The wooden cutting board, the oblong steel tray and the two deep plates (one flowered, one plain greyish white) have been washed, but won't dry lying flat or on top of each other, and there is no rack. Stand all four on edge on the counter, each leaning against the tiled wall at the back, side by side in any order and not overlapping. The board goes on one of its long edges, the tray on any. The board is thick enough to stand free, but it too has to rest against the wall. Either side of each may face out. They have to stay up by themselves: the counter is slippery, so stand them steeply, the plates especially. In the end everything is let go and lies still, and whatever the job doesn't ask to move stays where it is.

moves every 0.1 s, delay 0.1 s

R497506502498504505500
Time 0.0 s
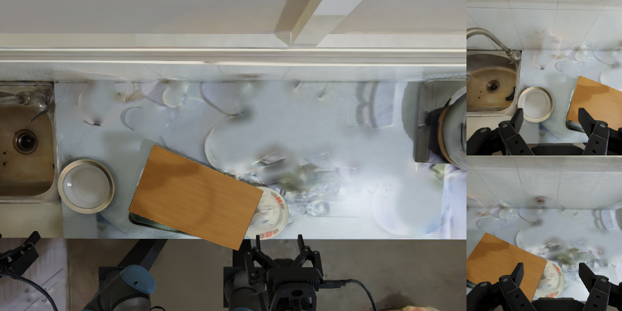C594 R525649194500588548600499503088 L378654193504589546600496500087

R494513504496508510500
R488529510490518522500
R483539513486524530500
R479549517479531536493
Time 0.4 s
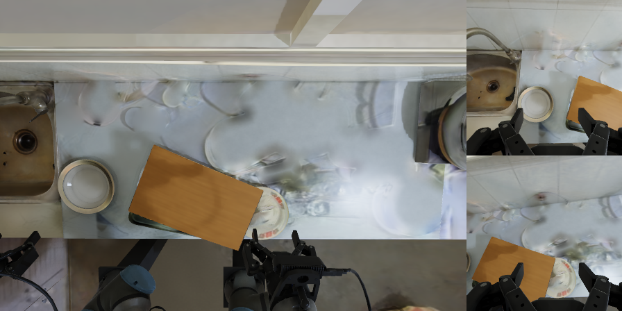C594 R522656196491590542598515489088 L378654193504589546600496500087

R478550517476532535493
R478551517472533533490
R478550517470532531500
R477550517466531528494
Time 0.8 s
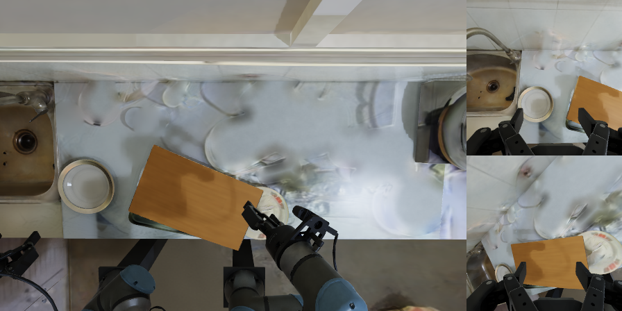C594 R514673202464591522571542444079 L378654193504589546600496500087

R478550517464531526500
R478550517460530522493
R479549517459529520500
R478549517456526517493
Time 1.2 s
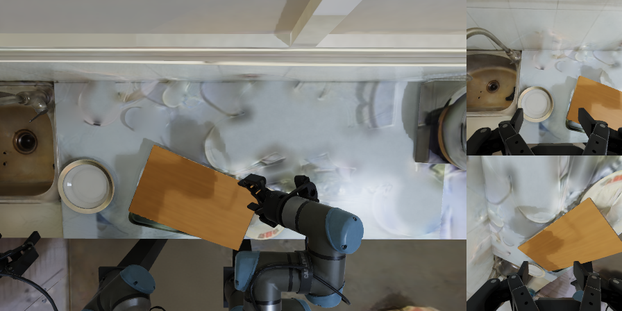C594 R506691208442581500531522408072 L378654193504589546600496500087

R478549517455524515500
R478549518452521512494
R479549518450520510500
R479548518449517507494
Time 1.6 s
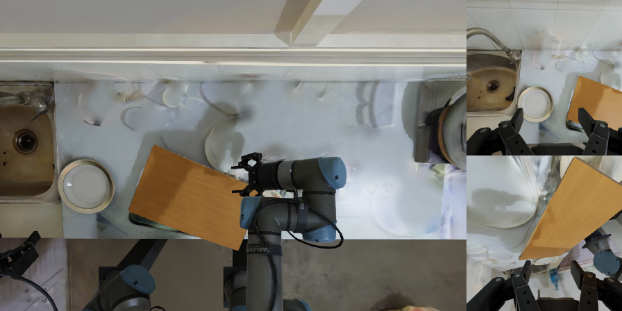C594 R498709214426563477503469405066 L378654193504589546600496500087

R478548517448514505500
R479547517449510502494
R480546517450507501500
R485535513462504500500
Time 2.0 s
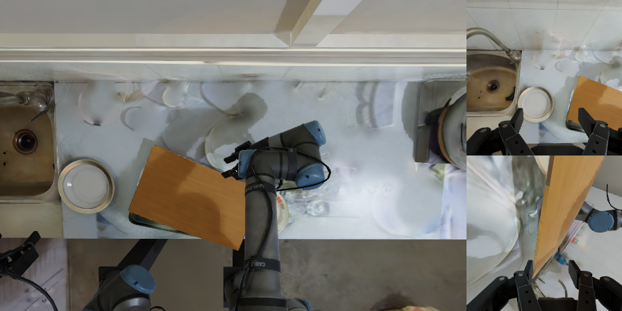C594 R490726220418538457492418443059 L378654193504589546600496500087

R489524509474502500500
R495510503489501499500
R498505502495500499500
hold
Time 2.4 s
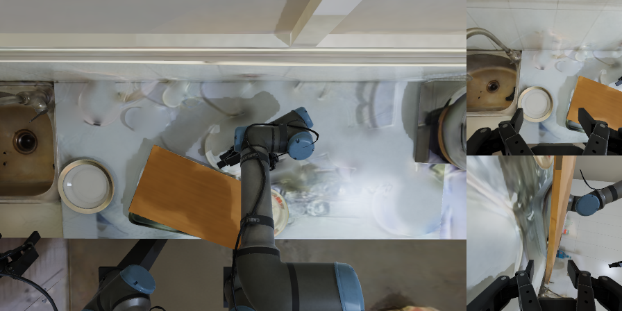C594 R487734223417524450490405471058 L378654193504589546600496500087

hold
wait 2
R496501499
R493501497
R485503493
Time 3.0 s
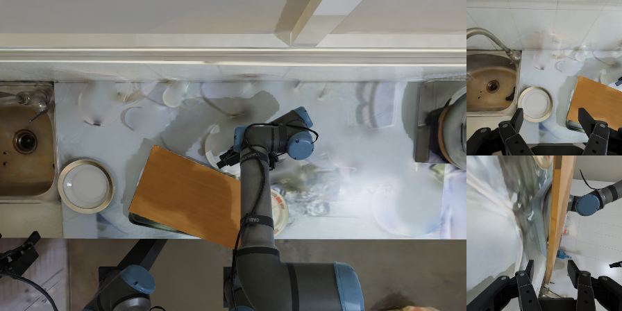C594 R486734223417525450489405471058 L378654193504589546600496500087

R480503490
R475503487
R474503487
R477503489
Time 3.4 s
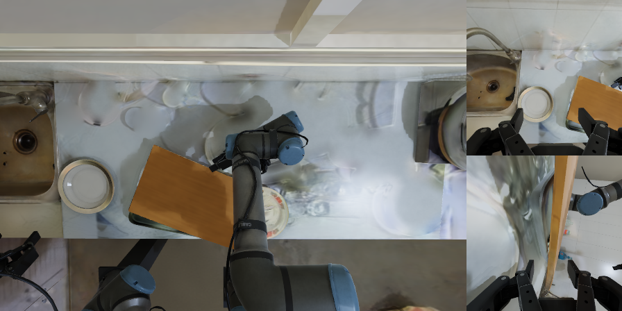C594 R479736219417524450489405471058 L378654193504589546600496500087

R480503491
R487501494
R491500495
R496498498501500500460
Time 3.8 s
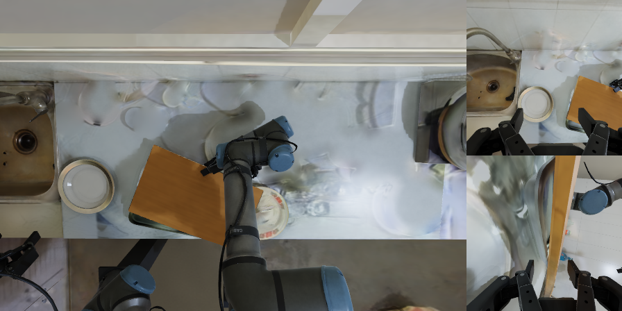C594 R473737215417524450489405471058 L378654193504589546600496500087

R498497499501500500460
R499495500500500500460
R500493499500501500460
R499490499500501501467
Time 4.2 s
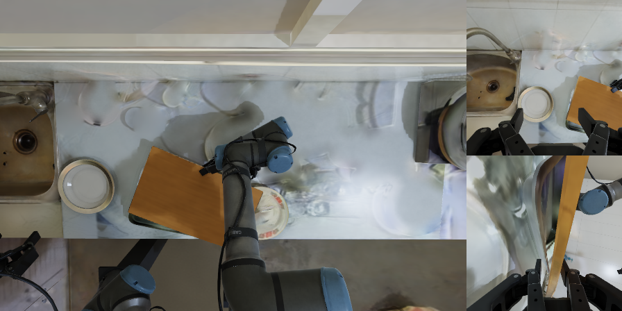C594 R472737215417525450489405471034 L378654193504589546600496500087

R499487500501501501467
R499485500500500501468
R500482499
R499478498
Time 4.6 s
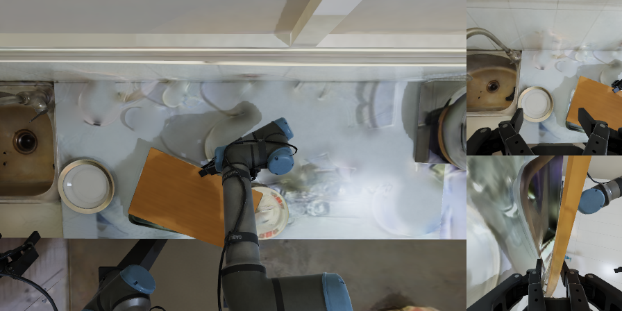C594 R472733214417524450490405471031 L378654193504589546600496500087

R498475496501500500470
R497473494501500500471
R497473493500500500471
R497477494500500500473
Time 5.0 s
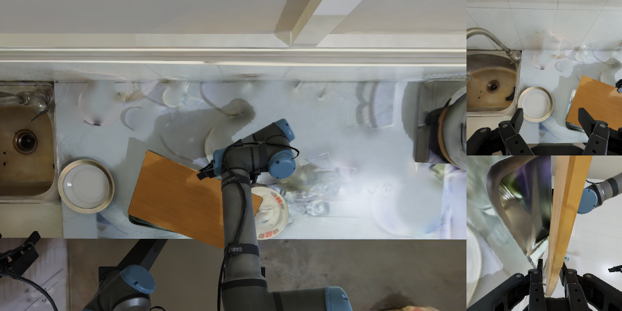C594 R471725213417524450490405471028 L378654193504589546600496500087

R498482495500500500473
R499490497500500500474
R499494499
R499498500
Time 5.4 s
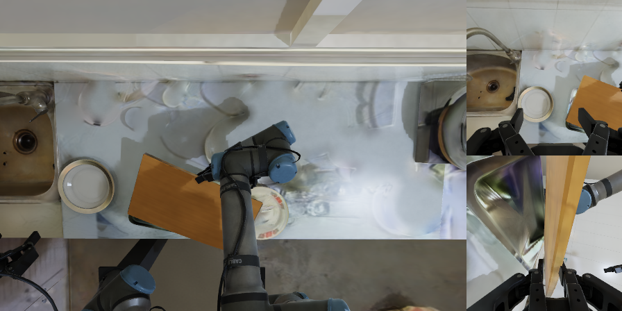C594 R471720211417524450490405471027 L378654193504589546600496500087

R499498501
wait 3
R499495500502501499490
R498491499503501497490
R497482496508500495490
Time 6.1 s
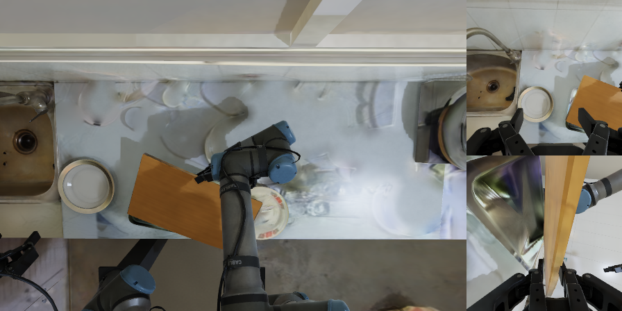C594 R470719211417525450489405470027 L378654193504589546600496500087

R496476494511500494490
R494467489516500493490
R493463486518500492490
R490458480521500491490
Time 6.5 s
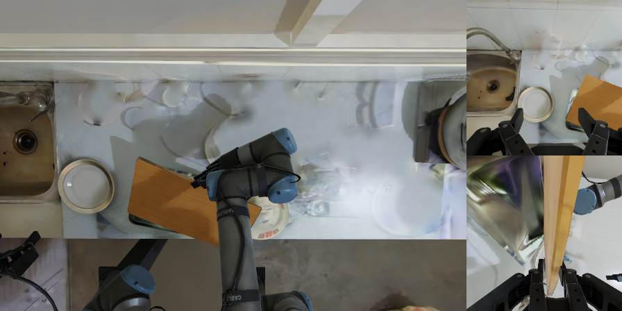C594 R469709209419538456482412456027 L378654193504589546600496500087

R488457476523500490490
R485458467525500489490
R483459463526500489490
R481460457526500489490
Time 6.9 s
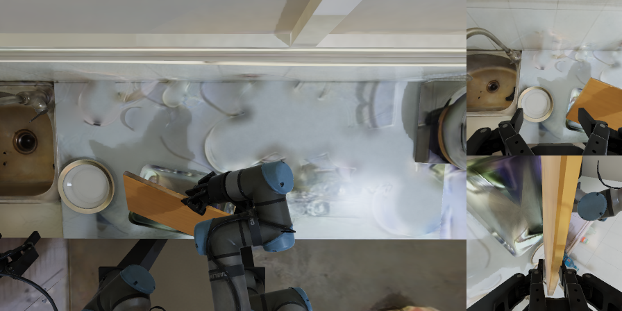C594 R464694199425559470472431433027 L378654193504589546600496500087

R480460455527500489490
R484459459527498489490
R488457466527497489490
R497462480525495491490
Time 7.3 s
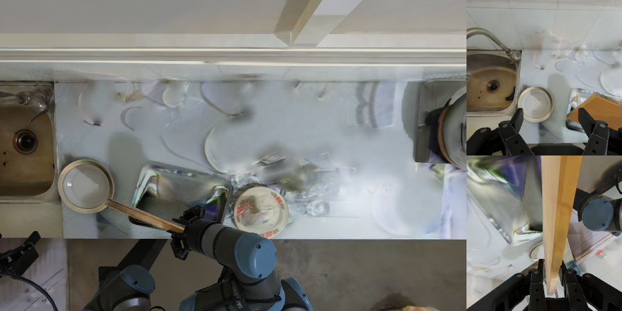C594 R458680184435575492466461414027 L378654193504589546600496500087

R503470487523494491490
R515485504521493493490
R521493512519492494490
R532499530516491496490
